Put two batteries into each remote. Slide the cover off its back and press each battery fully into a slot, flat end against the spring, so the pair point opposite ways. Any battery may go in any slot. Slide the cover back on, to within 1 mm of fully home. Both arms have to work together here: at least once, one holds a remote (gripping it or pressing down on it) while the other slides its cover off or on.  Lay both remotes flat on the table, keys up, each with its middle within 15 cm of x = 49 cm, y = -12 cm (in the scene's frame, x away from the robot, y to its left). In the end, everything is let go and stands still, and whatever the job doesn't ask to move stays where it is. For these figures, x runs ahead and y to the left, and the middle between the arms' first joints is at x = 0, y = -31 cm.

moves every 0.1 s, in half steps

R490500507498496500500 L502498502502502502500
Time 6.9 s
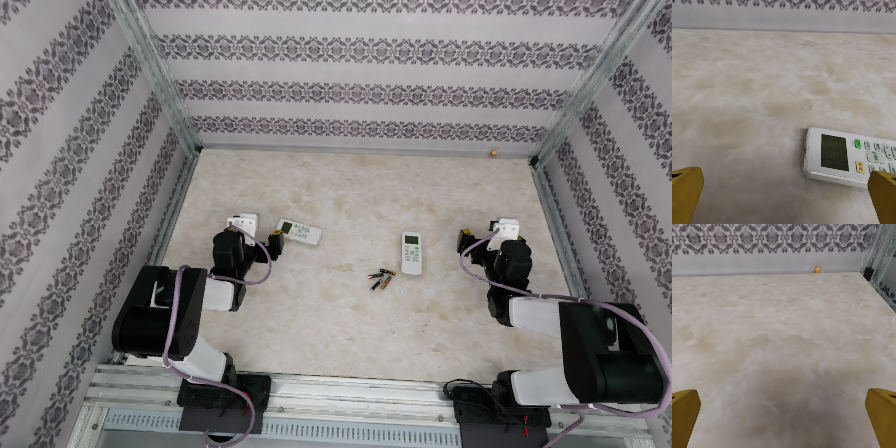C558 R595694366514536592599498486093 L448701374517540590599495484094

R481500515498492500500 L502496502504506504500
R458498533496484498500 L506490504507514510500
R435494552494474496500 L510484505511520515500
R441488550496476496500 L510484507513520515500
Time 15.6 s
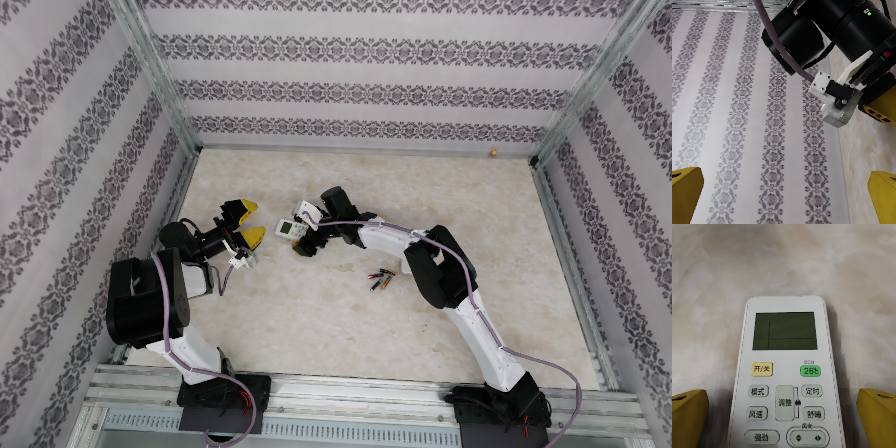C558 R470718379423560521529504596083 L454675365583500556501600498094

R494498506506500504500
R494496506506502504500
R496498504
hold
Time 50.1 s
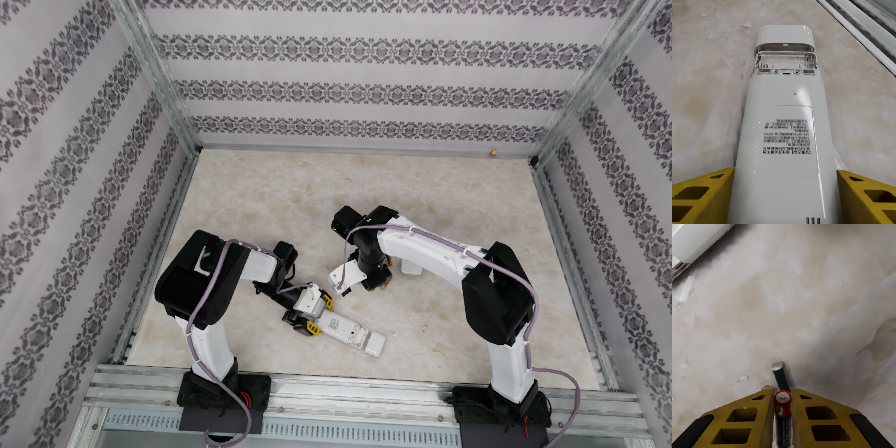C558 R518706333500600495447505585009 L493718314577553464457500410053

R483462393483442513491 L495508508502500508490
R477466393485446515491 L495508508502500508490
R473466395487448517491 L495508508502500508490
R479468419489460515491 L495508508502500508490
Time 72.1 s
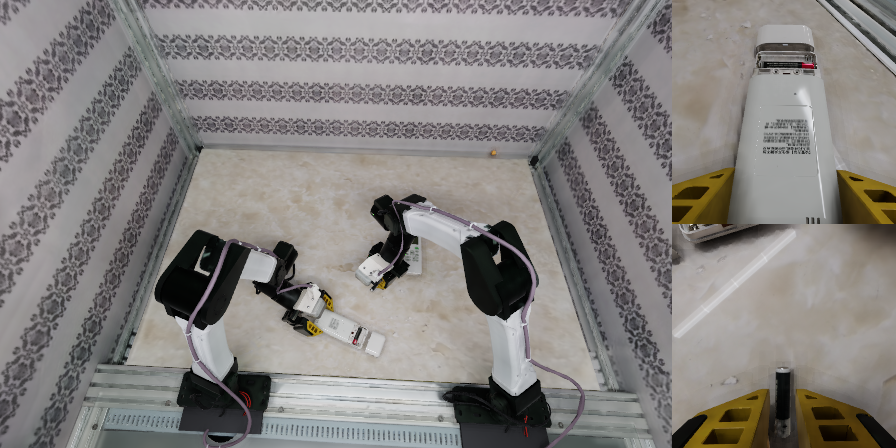C558 R524715337469589466428502569014 L493718314577553464457500410053

R513534515 L495508508502498508490
R515534517 L495508508502498508490
R515536517 L495508508502500508490
R513536515 L495508508502500506490
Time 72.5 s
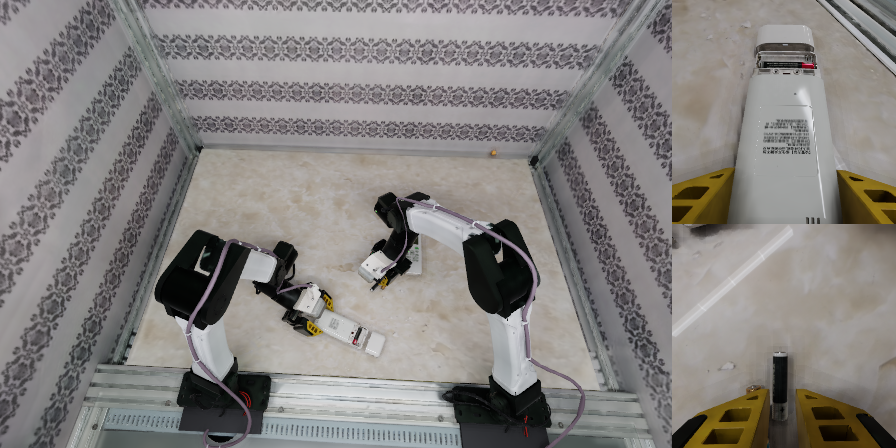C558 R525715339468589467428501569014 L493718314577553464457500410053

R513536511 L494508506502500508490
R512534507 L495508508502498508490
R510534503 L495508508502498508490
R510534501494500496500 L495508508502498508490
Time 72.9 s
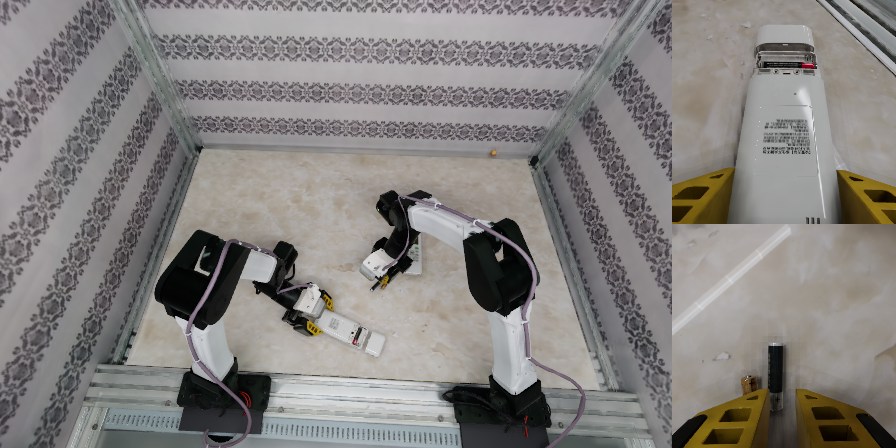C558 R526715341468589467428499569014 L493718314577553464457500410053

R510534499494500496500 L495508508502500508490
R510534499494500496500 L495508508502500508490
R510534497494500496500 L495508508502500508490
R508528499496500496500 L495508508502498508490
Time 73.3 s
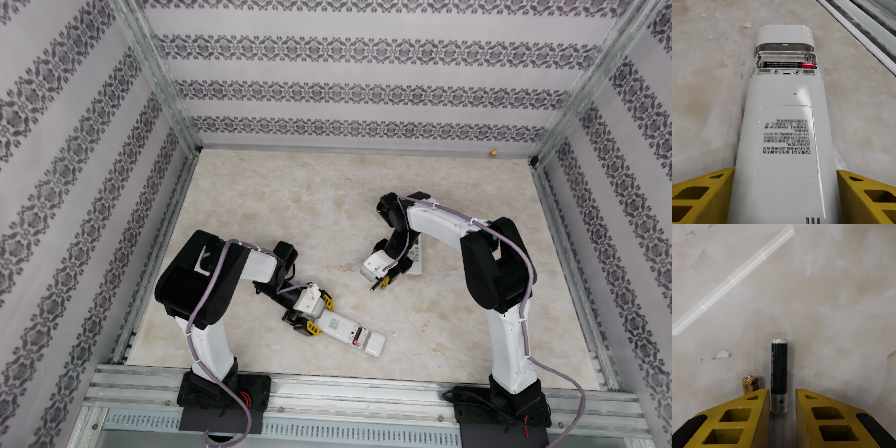C558 R527718340469588465428502569014 L493718314577553464457500410053

R504518500 L495508508502498508490
R500508502 L495508508502498508490
R500504502 L495508508502500508490
R500504502 L495508508502500506490
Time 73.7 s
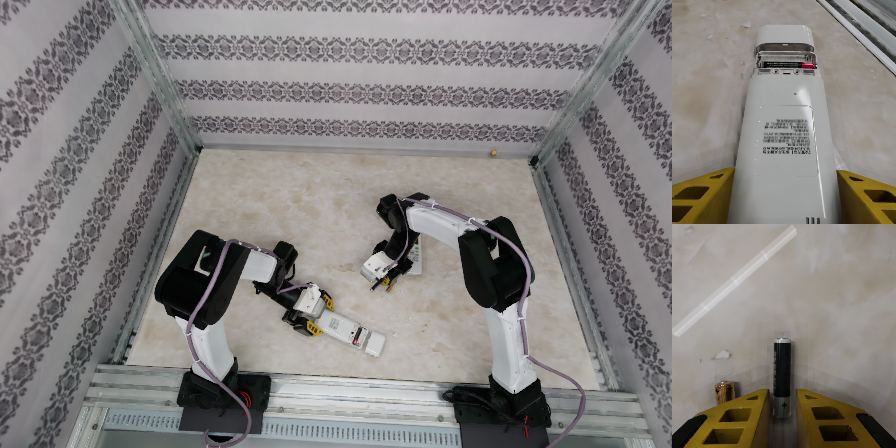C558 R527719340469588465428503569014 L493718314577553464457500410053

R500504502 L495508508502498508490
R500504502 L495508508502498508490
R500504502 L495508508501498508490
R502504500 L495508508502500508490
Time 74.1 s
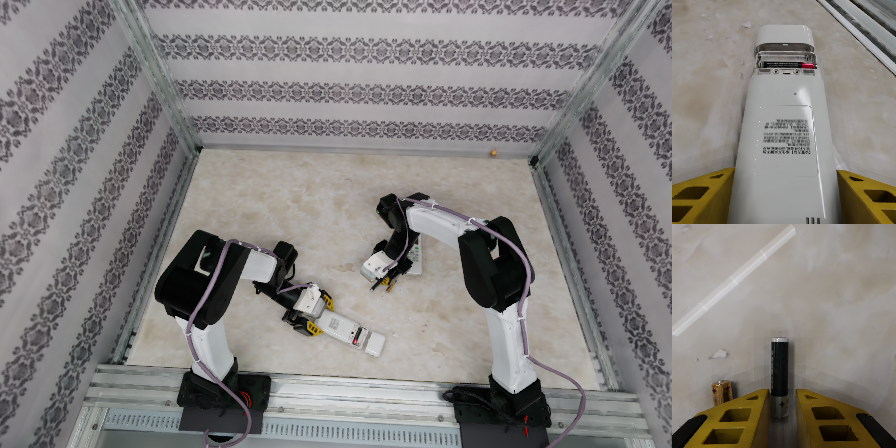C558 R527719340469588465428502569014 L493718314577553464457500410053

R502504500 L495508508502500508490
R502504498 L495508508502498508490
R502504498 L495508508502498508490
L494508506502498508490
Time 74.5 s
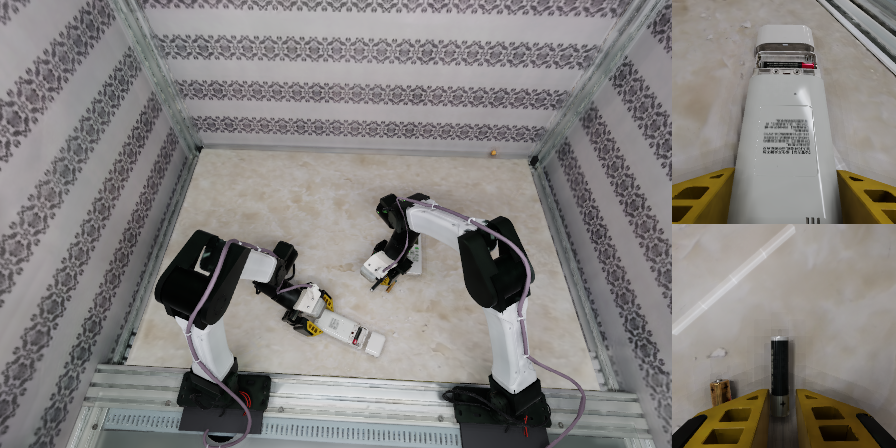C558 R527719341469589466428502569014 L493718314577553464457500410053

L495508508502500508490
L494508506502500508490
R500500498498500500485 L495508508502500508490
R500500498498500500485 L495508508502498508490
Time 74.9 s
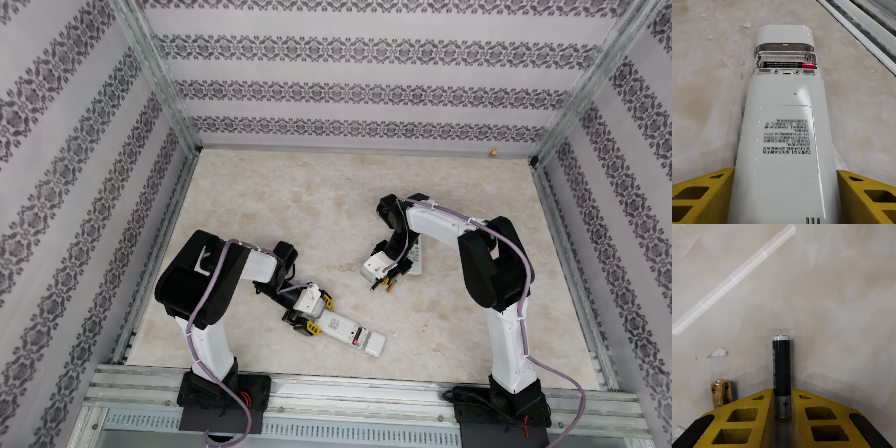C558 R527719341469589465428502569009 L493718314577553464457500410053

R500500498498500500492 L495508508502498508490
R500500498498500500492 L495508508502498508490
R500500498498500500492 L495508508502500508490
R500496498 L495508508502500508490
R500492498 L495508508502500508490
R500482498 L494508506501498508490
R500472498 L494508506501498508490
R493456486502496498492 L495508508502498508490
R486440475504492494492 L495508508502500508490
R477424451511484489492 L495508508502500508490
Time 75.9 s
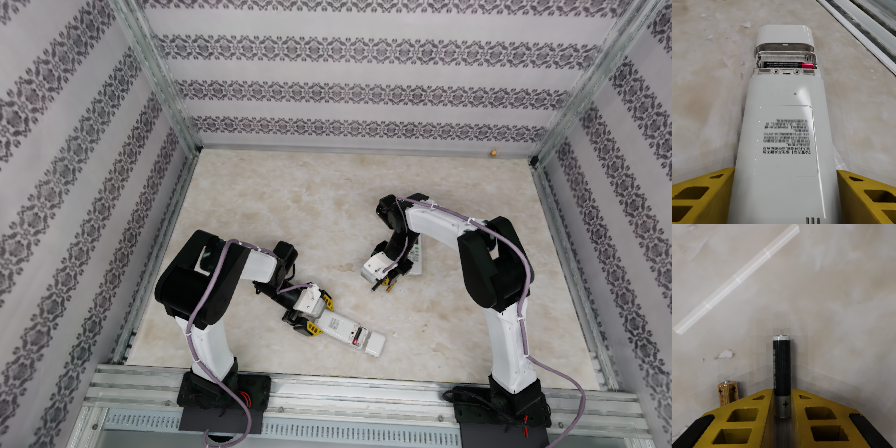C558 R527719339472589464427504568009 L493718314577553464457500410053

R464404432517478487492 L495508508502500508490
R461400418523474487492 L495508508502498508490
R470414412523476485492 L495508508502498508490
R487438419519484483492 L495508508502498508490
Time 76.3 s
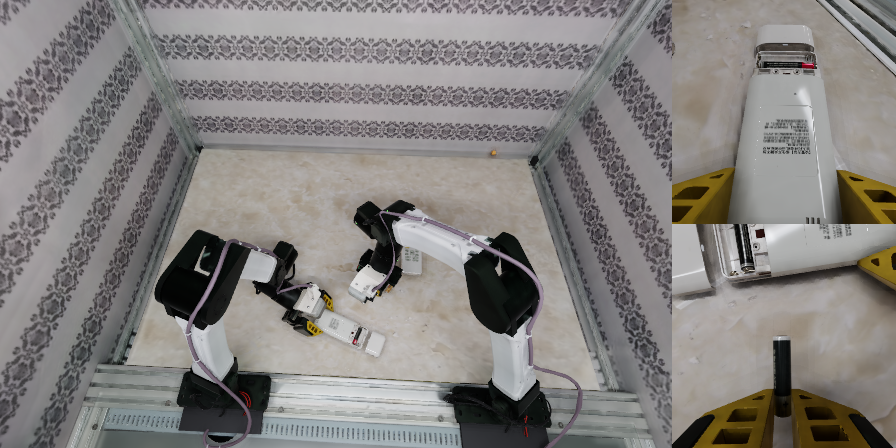C558 R519709328482594470416501555009 L493718314577553464457500410053

R495462426519486483492 L495508508502500508490
R498472434521488485492 L495508508502500508490
R494476442521488489492 L494508506502500508490
R490472471520494497492 L495508508502498508490
